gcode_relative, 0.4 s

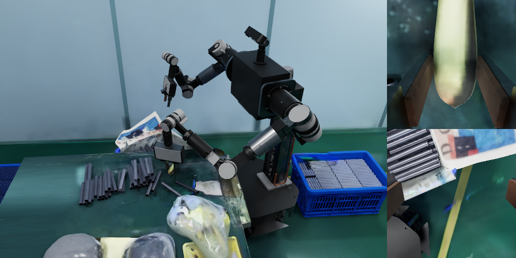R 400 -466 525, 21 3 -98, -1 -100 -4, 74. L 570 209 534, -8 -12 -99, -82 58 0, 31. Camera 905 1476 1674, -28 -78 -56, -94 34 0

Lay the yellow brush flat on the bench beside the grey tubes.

T2 G91 G1 X14.3 Y-26.0 Z48.7 A0.1 B0.2 C18.8 S0.0
